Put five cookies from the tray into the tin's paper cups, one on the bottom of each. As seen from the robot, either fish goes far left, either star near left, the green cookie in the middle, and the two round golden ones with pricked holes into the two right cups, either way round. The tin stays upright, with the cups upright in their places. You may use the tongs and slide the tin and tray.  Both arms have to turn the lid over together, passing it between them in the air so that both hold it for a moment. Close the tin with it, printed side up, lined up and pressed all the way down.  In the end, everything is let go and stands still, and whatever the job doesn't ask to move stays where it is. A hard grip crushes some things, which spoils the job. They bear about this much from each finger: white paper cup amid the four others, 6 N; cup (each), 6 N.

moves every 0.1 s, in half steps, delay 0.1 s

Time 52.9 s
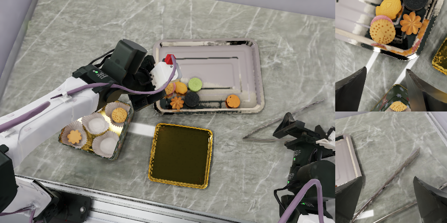C576 R590663284537518591592509462083 L487675309553581523532506406064

L563488536514512481500
L556484531513510483500
L548484527511508485500
L541480522509506486500
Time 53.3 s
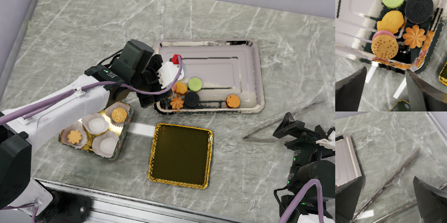C576 R590663284537518591592509462083 L492679312556579524529508405064

L539480520510506488500
L537482519508506488500
L536486517508506488500
L536488515506506489500
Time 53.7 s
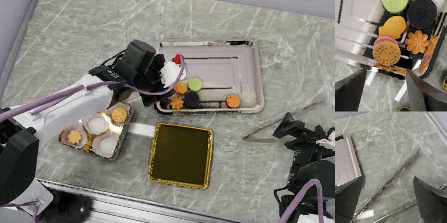C576 R590663284537518591592509462083 L493681313558578525529509405064

L533482513508506488500
L531478510506506491500
L526474509506506491500
L524476507504506491500
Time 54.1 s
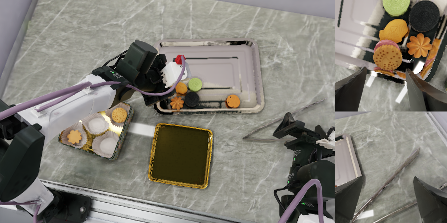C576 R590663284537518591592509462083 L495682314559577525528510405064

L524476507504504491500
L524476507504504491500
L522476508505504493500
L518480507503502493500
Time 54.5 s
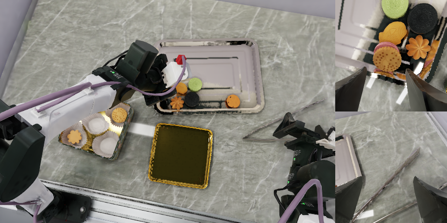C576 R590663284537518591592509462083 L496681314560576525527510404064

L511486506
L502494502
hold
hold
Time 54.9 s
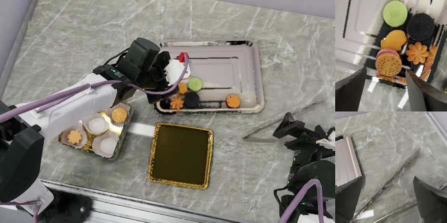C576 R590663284537518591592509462083 L498679315562574525526511404064

hold
L500514498494500499500
L502526498489502496500
L500536498489502496500
L500542498491502498500
L498534498
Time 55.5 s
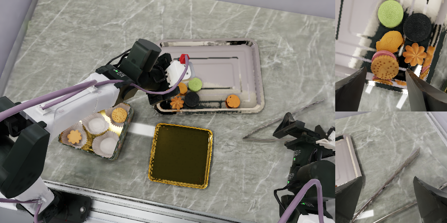C576 R590663284537518591592509462083 L499682314563574521524507403064

L496528501
L492524502
L489526498
L487524495
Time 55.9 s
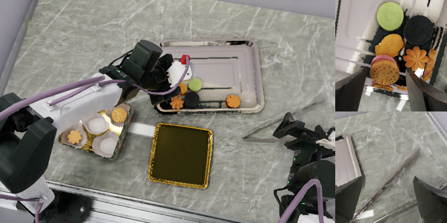C576 R590663284537518591592509462083 L501684315565573521524507403064

L484524493
L484522493
L484522491495498503500
L484524491495498503500
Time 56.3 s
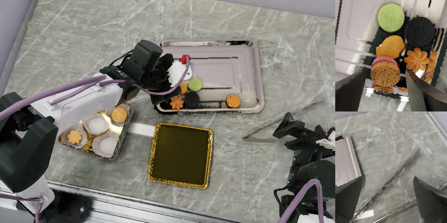C576 R590663284537518591592509462083 L501684315565573522524508403064

L484524491495498503500
L484522491495498503469
L486518493495498503469
L493508495498498500478
L498502498500498500488
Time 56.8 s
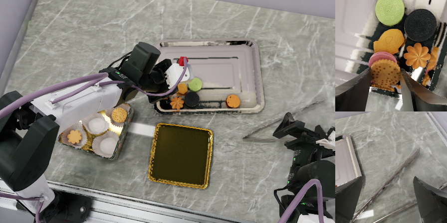C576 R590663284537518591592509462083 L499686315564574521524506403046

L500500498500500500488
L499500496498500500488
L499500496
L499500496
L497476495498502502490
L496452491498504502490
L481414479499514506490
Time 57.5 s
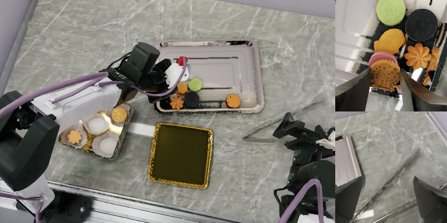C576 R590663284537518591592509462083 L499687314564574521525506403046

L473374469502524510490
L461360461508538511490
L452366455512546510490
L438410439509554514490
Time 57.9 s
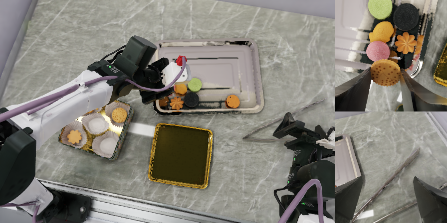C576 R590663284537518591592509462083 L496677310562577515518504402046

L430448429506556519490
L432468426504560522490
L432472426506560519490
L432472426508560517490
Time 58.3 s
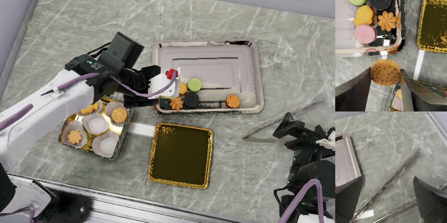C576 R590663284537518591592509462083 L486668301557582501492507401046

L429474425508560517490
L428480419506562517490
L425486415502562520490
L423490416502562520490
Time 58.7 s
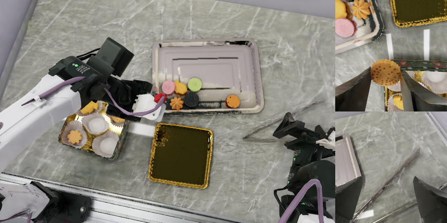C576 R590663284537518591592509462083 L477665292550586490466509407046

L419490417503560522490
L415494418505560523490
L414498420505558523490
L432500439502546520490
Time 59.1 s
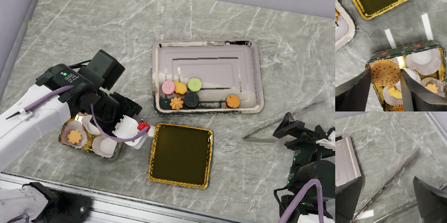C576 R590663284537518591592509462083 L469665283541589481445507417046

L440508447502540518490
L450512455501534516490
L450518455501530516490
L455510460501526514490
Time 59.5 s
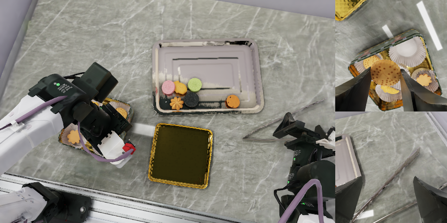C576 R590663284537518591592509462083 L461667275531592475430504429046

L465510470502520512490
L470510476500518510490
L475512479500514508490
L478510482502514508490
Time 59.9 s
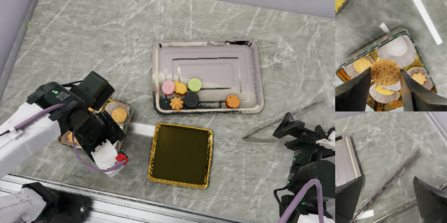C576 R590663284537518591592509462083 L457670271526593473425502434046

L481510486501512506490
L483510487503512505490
L486506491503510505490
L489502494503508505490
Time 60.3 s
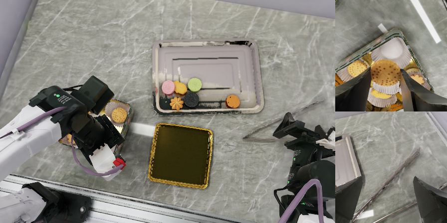C576 R590663284537518591592509462083 L456672269524593471423500436046

L491496496505508503490
L491494496505508503490
L491494494503508504490
L491494494503508504490
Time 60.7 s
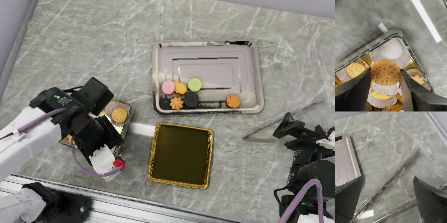C576 R590663284537518591592509462083 L455673269524593472423501437046

L491496494501506504490
L492496493499504504490
L492498491
L494498493
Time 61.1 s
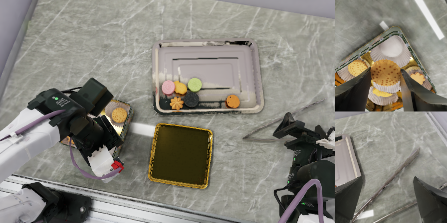C576 R590663284537518591592509462083 L455672269522594473421501439046

L497498496
hold
hold
hold
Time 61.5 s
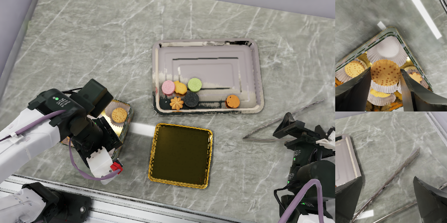C576 R590663284537518591592509462083 L454672268521594472421499439046

L503498504
L503498504
L503498504
L503498504
L503498504
hold
L504512501
L506524499
L506540499
L505554497
L503562495
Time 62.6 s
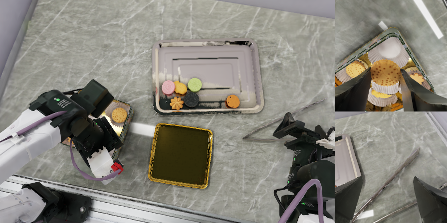C576 R590663284537518591592509462083 L454674268521594472420500439046

L504560499
L504550501
L505544503
L502536502
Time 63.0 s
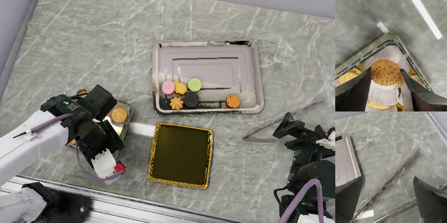C576 R590663284537518591592509462083 L454681268521594472420499440046

L502532500
L499526496
L499520496
L499518494
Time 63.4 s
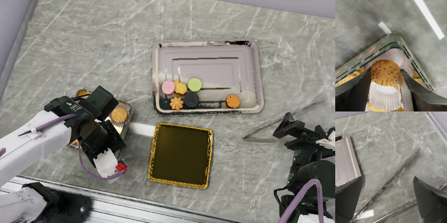C576 R590663284537518591592509462083 L455683269522594473420501440046

L497516495
L496516493498500500514
L496516493498500500506
L496514493
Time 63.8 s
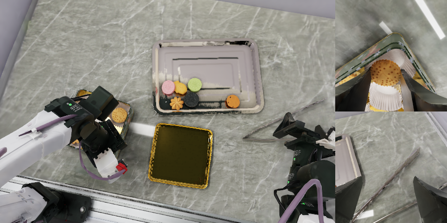C576 R590663284537518591592509462083 L455684269522594473420501440051

L499508496498500500495
hold
hold
hold
